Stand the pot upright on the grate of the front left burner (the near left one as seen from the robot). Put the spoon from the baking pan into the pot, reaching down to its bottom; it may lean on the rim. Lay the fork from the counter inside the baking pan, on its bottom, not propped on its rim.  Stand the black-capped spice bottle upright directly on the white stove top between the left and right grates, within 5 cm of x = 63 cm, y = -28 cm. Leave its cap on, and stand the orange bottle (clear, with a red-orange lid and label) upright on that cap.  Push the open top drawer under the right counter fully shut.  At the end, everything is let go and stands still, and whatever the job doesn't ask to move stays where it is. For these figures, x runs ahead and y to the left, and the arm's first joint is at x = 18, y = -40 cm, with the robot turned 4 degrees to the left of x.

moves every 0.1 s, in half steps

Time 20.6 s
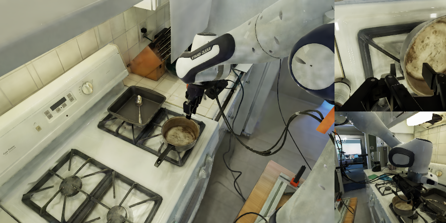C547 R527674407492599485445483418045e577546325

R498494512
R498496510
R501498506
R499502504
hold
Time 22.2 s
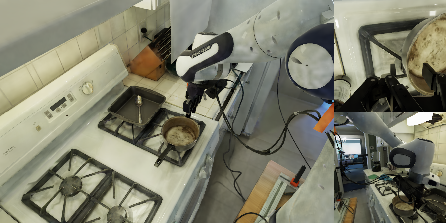C547 R527675408490598485446482418045e576547326

R493562484
R493566486
R492562488
R494542491504500501460
R497524495504500501460
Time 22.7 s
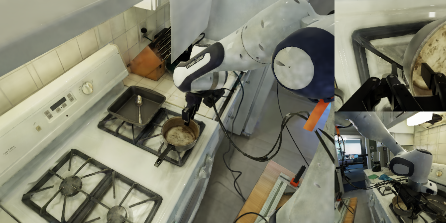C547 R526685406491598483446481418037e572550330

R496510497504500501460
R498504498504500501468
R498502498506500501477
R496502497506500501486
R499502496504500501495
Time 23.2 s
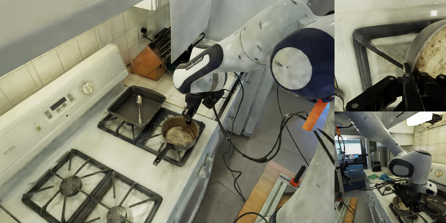C547 R526685407491598485446483418005e572550330

R500500492502500500495
R502474492500500500495
R502448492
R502428492
R504414491
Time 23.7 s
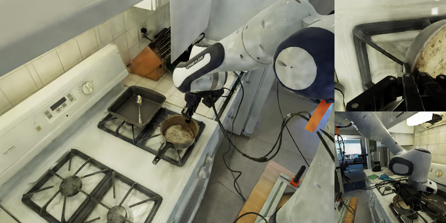C547 R525682407490599486447483417005e573549329

R506426489
R509444488
R512464490496504497495
R514476491497504495495
R514480491495504495495
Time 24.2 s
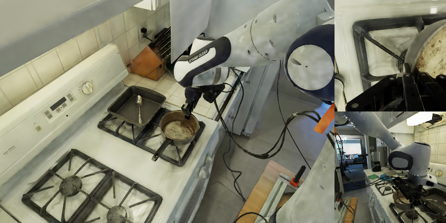C547 R524677407489598487447483417005e576547326

R514480491497504495495
R511480494497504495495
R509482498
R504488499
R500496500
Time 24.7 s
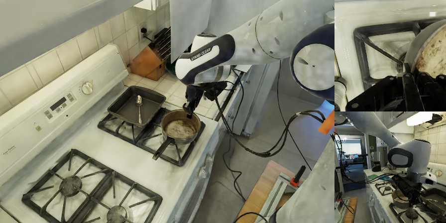C547 R526674406491598485446483418005e577546324

hold
R498504502
R498504502
R498504502
R498504502
R498504502
R500504502
R499504504
R499504504
R485504485
R470502465
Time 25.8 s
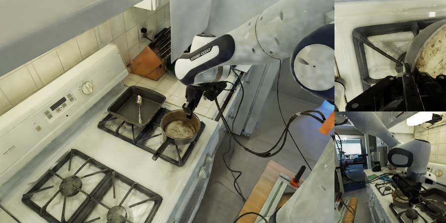C547 R525674405491598485445483418005e577546324

R438498424500498500495
R413496388502496502495
R394490360504494503495
R387484346505494503495
R389482344505496505495
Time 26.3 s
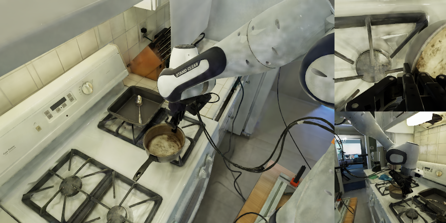C547 R507675383493598483448482417005e575545318

R395480347507496506495
R398482352507498506495
R398484354505498505495
R395484356505498505495
R393486357505498507495
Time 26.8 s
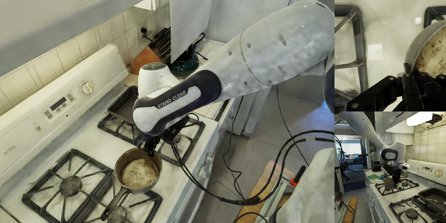C547 R486673354494598483451483415005e573544311

R392490361505498507495
R389494365505498507495
R407526397503498507495
R425560429
R451576471
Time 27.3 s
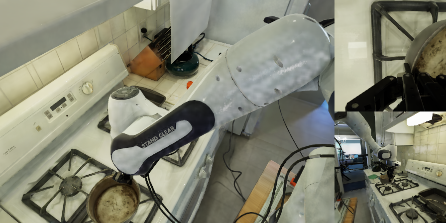C547 R470675329494599484453483413005e568545307

R468578497
R476560509
R476540509
R478522508501500506495
R478514508501500506495
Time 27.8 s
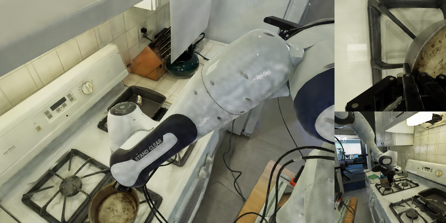C547 R469686329495599484452484414005e561548310

R480506506501500506495
R482502507501500506495
R483502505501500506531
R485502505501500506531
R485502505501500506529
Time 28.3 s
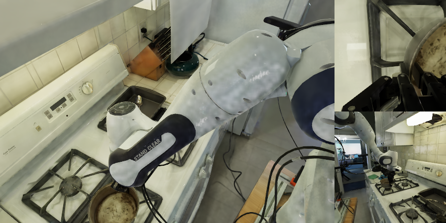C547 R468686330494599485453483414021e560548310

R489506504501500506520
R494508501501500504511
R496508499
R500508498
R502506498
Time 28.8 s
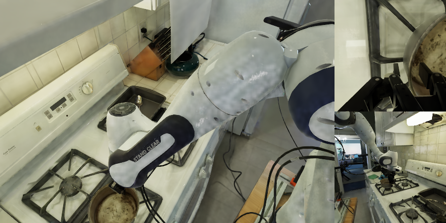C547 R467686330492599485453483414036e559549311

hold
hold
hold
hold
hold
hold
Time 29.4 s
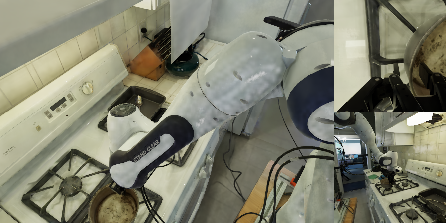C547 R467687330492599485453483414036e559549311

hold
R502496500
R502496500
R504474503
R505450507
R509406524
R518368541498504498500
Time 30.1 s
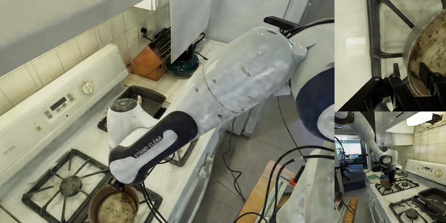C547 R466681332490598485453483414036e562548310

R518382592499518494500
R516412638502534490500
R513454672505544487500
R508488686506550483500
R500504688504552482500
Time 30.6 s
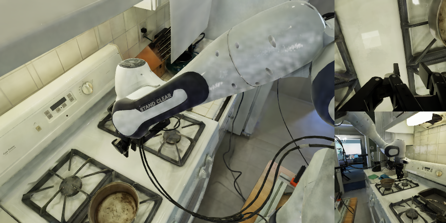C547 R469666358488599490436484425036e568546313

R492512688504552482500
R487514689504552482500
R487514691504554480500
R486518693504554480500
R486522695504554480500
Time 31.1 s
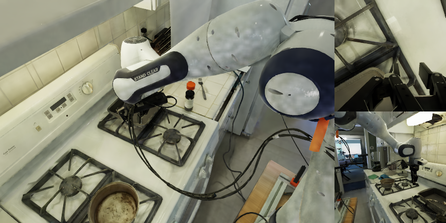C547 R469666392490599495415489449036e559553325

R486538693504554480500
R486552693504554480500
R489562673504550480495
R489568653504544482495
R486560616503536484495
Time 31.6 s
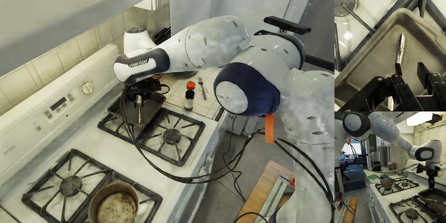C547 R469674423494600499403494476030e549568338

R486550585503528486500
R487530552500518488500
R490516529500512490500
R493506515500510490500
R498502508500508490500
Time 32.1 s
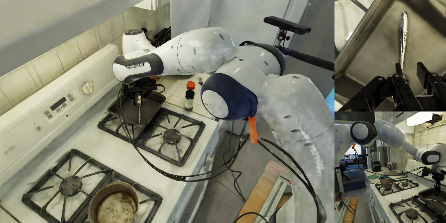C547 R467678431496600500402496483029e545577344

R501502506500508490500
R503504505500506490500
R503506507502504492500
R501506506502502492500
R501504504
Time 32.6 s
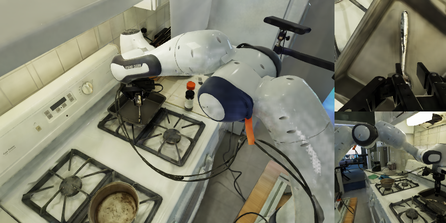C547 R467679431500600499401500486029e543579344

hold
hold
R502496500
R502496498
R502498498
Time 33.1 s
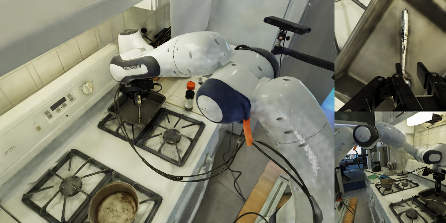C547 R467679432501600500401501486029e543580345

R503498496
R503498496
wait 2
R500516498
R498532498500502502500
R498552498
R496566499
R491570502
R489568504503502505500
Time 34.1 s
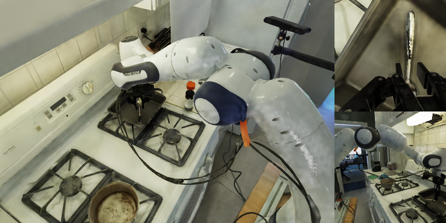C547 R469686431503600499401503486029e542583345

R487556503503502507500
R485542503503502507500
R485526503503502507471
R484516501503502507471
R484510501503502507474
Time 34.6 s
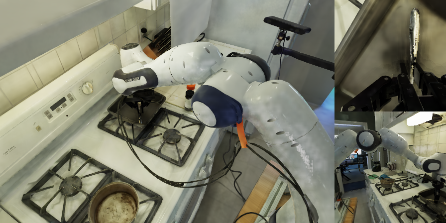C547 R469693432503600499401503486012e540586346

R485508501501502506484
R485508501501502506493
R485508501501502506493
R485488501501502506493
R490466500501502506493
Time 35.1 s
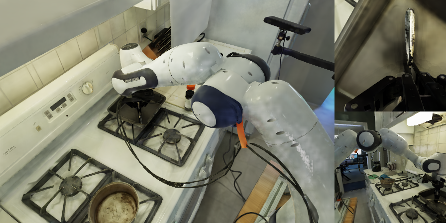C547 R467693432502600500401502486007e540585346

R496432499
R498400500
R501394496
R508404491
R513436488
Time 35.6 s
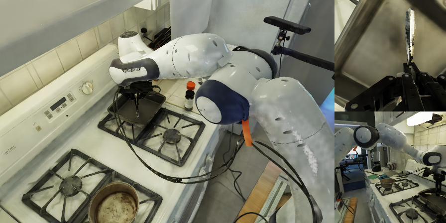C547 R465680433499600502401499487007e542581345

R515464489495500497493
R514484491495500495493
R514490491495500495493
R514490493
R513490495
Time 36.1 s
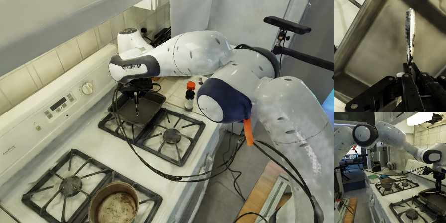C547 R466678432499600501401500487007e543580344

R511488496
R508488500
R504490499
R502494500
hold
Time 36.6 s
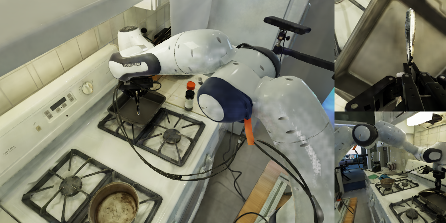C547 R467676432500600500401500487007e543579344

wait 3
R501496478498500500493
R499492455496500499493
R495480405490500500493
R494470360486500499493
R494460323482500498493
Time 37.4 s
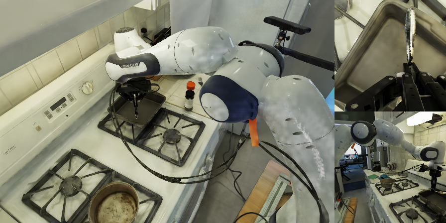C547 R465674421502600496401501486007e544574340

R498454303480502500493
R503454296480502500493
R508456295478504499493
R510462296477504501493
R509466298477504501493
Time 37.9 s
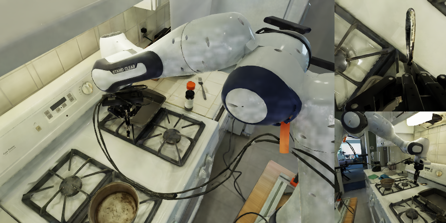C547 R462666386504599484401502485007e549561327

R509472300477504501493
R509474302477504501493
R506478303479504502493
R506480305480504500493
R506482305480504500493
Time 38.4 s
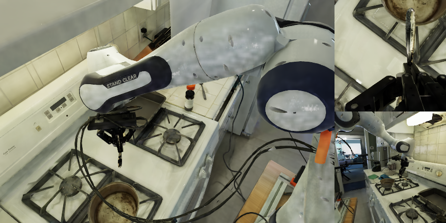C547 R461662350506596471401502484007e556552317

R503484307480506500493
R503486309480506500493
R503488311480506500493
R501506327480506500493
R500522343481506502493
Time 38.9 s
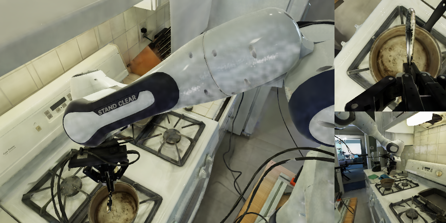C547 R461660314509591459401502483007e559549310

R500560394487508503493
R497594438493508505493
R495608474497508504493
R489612492497508504493
R484594499497506505493
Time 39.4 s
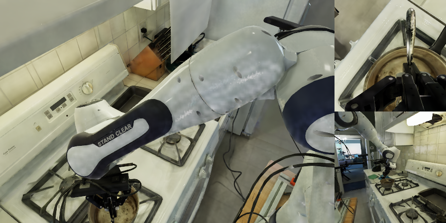C547 R463673303510589456401504485007e556550309

R482574498498504508493
R482554498498502508493
R482540496498502508493
R482524496498502510493
R482516496498502510493
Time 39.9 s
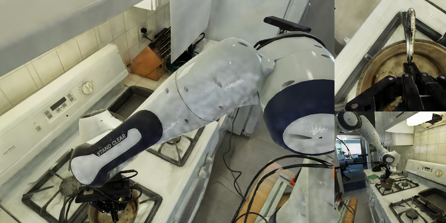C547 R463682304510589456401504486007e551553310

R482512496498502510519
R484512497498502508519
R484512497498502508518
R486512497498502508509
R491512496499500506500
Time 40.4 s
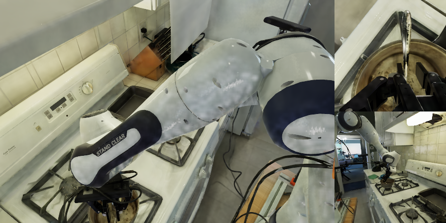C547 R461683303507589455401502487026e551554310

R495510497
R498506500
hold
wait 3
R498478510
R498458520
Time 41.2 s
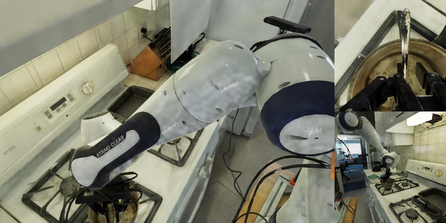C547 R460684303506589455401500487026e551554311

R497416544
R500376567
R529376606504498499500
R555392636511496498500
R584428654515494497500
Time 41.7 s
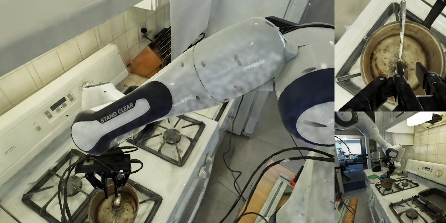C547 R461668319503590457401497487026e558550312

R600456658515492497500
R609476655515492497500
R611482652515492495500
R612482650515492495500
R610478648517492497500
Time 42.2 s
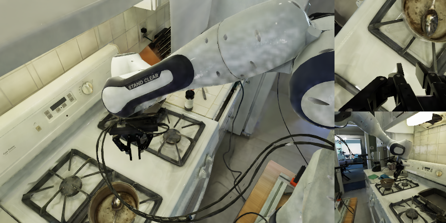C547 R476665351503594467401497484026e565547315

R610476648517492497500
R610474648517492497500
R608476649517492497500
R604478650516492499500
R601478654516492499500
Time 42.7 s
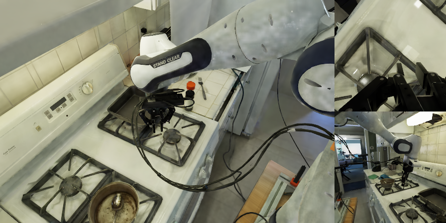C547 R495662380502597476402497480026e570546319

R594478658518492500500
R591478662518492500500
R589482663518492500500
R586492667519492498500
R585504671519492498500
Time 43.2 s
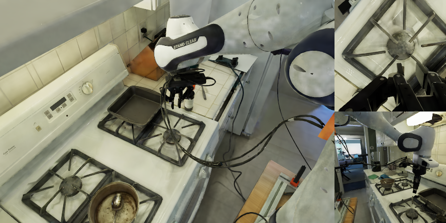C547 R512659408499599487403496477026e573547324

R583518672519492496524
R581530672519492496524
R570538655517494495538
R561540639513494495529
R541534607509494496528
